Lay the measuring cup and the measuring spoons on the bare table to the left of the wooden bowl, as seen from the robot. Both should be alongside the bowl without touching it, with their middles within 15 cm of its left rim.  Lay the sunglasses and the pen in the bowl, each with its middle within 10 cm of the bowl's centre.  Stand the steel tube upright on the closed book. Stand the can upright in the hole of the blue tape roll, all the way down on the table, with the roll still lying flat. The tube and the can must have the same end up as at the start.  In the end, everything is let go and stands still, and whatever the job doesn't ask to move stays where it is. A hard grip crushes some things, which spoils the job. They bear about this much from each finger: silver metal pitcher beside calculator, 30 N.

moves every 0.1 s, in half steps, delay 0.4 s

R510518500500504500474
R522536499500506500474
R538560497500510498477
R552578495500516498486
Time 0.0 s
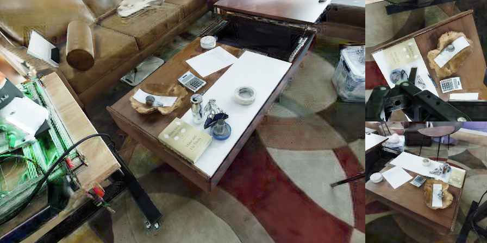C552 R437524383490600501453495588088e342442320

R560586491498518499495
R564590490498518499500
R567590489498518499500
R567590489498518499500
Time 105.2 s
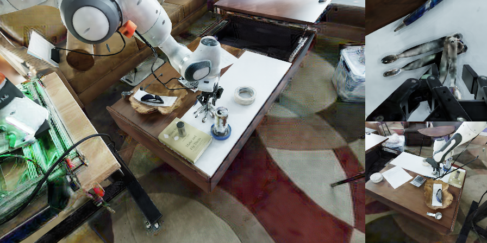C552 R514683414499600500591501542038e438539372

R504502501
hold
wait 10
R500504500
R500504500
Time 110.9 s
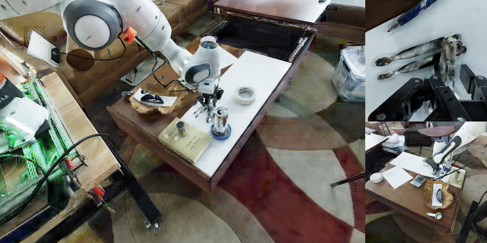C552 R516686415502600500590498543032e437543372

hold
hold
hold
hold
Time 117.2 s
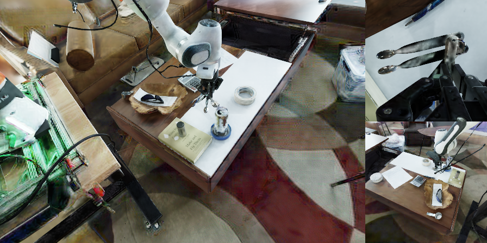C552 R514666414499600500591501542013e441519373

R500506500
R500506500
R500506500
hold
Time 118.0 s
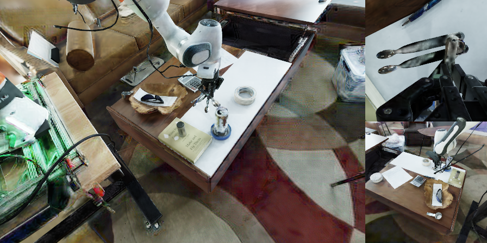C552 R515666415500600500590500543013e440520373

hold
hold
hold
R493480504500490500490
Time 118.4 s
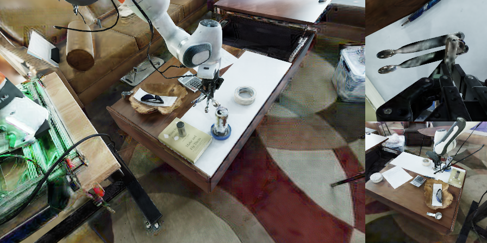C552 R515666415500600500591500543013e440520373

R487460507500478500490
R463456526502464500490
R438456542502452501490
R414468552502446501490
R403478557502444501490
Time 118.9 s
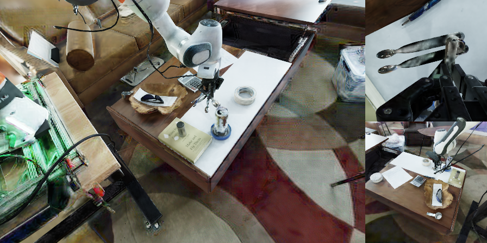C552 R515666415500600499590500544013e440520374

R421484540502458501490
R423486538504456501490
R425486537504452501490
R440484525504462501490
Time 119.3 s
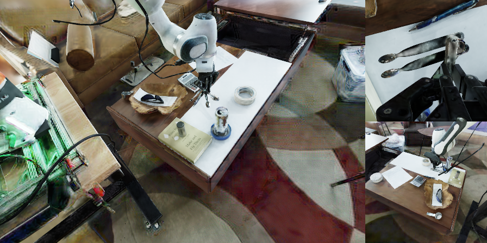C552 R510663421501600499579500561013e439516375

R432484533504458501490
R425484539504454501490
R438482532504462501490
R431484538504458501490
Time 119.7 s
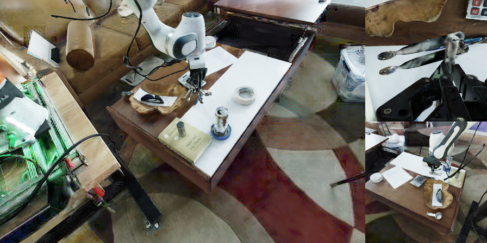C552 R500664428500600498565501576013e437514379

R426484541504454501490
R440482531504462501490
R431484536504458501490
R426484541504454501490
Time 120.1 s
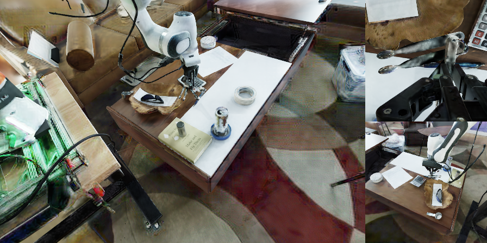C552 R492665434500600498550501587013e436512382

R440484531504462501490
R431484538504458501490
R426484541504454501490
R440484531504462501490
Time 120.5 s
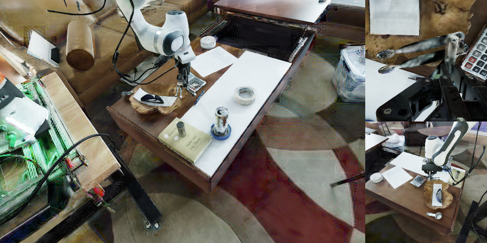C552 R484665440500600498533502594013e434512385

R433484535504458501490
R428484541504454501490
R440484531507462502490
R431486538505458503490
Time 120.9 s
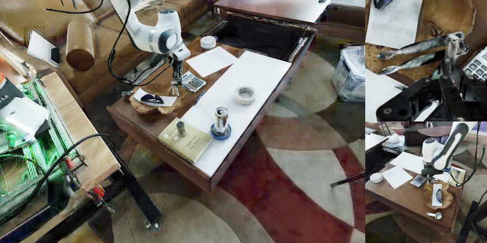C552 R476666447501600498515502599013e431512388

R426486543505452503490e479480522
R440486531505462503490
R431490538505458503490
R426490543505454503490
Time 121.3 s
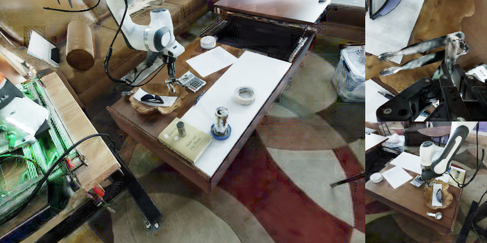C552 R468666452501600498499502600013e429512391

R440490531505462503490
R433494537505458503490
R428496541505454503490
R440498531503462503490
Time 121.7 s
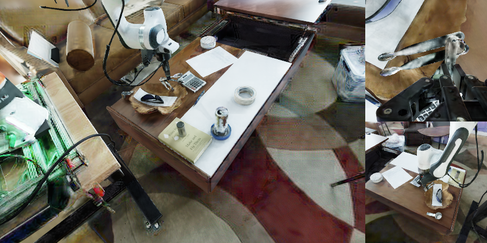C552 R459666459501600498478502598013e426512394

R433500537503458503490
R429502545503452503490
R443500535503462503490
R436502543503458503490
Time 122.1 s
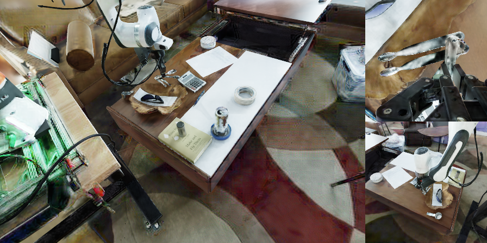C552 R451666465501600499460502592013e423512397

R437504546500456502490
R448504540500462502490
R449504542500464502490
R452504541502464501490
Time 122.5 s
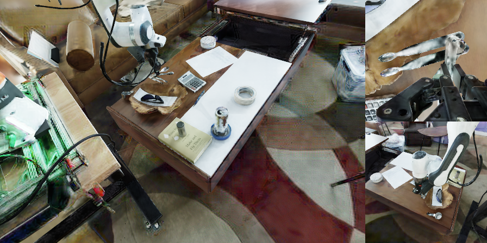C552 R442666470501600499444501583013e420512400

R456504538503466503490
R459506533503470503490
R469504526503476503490
R475504523503480503490
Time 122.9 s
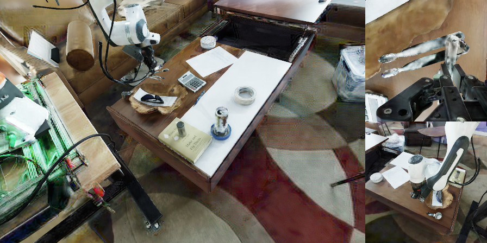C552 R435666475501600499431502572013e417514402

R476502520503482503490
R476502520503482503490
R474502521500482502490
R472502521500482502490
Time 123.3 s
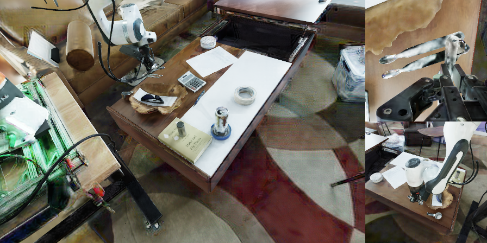C552 R430667479501600499423501564013e416515403

R472500521502482501490
R476500518503486503490
R481500513503488503490
R486500510503490503490
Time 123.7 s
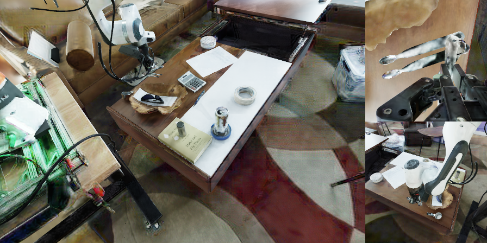C552 R429667481501600499420501560013e415516404

R490500509503492503490
R490500509503492503490
R489500507503494503490
R489500507501494504490
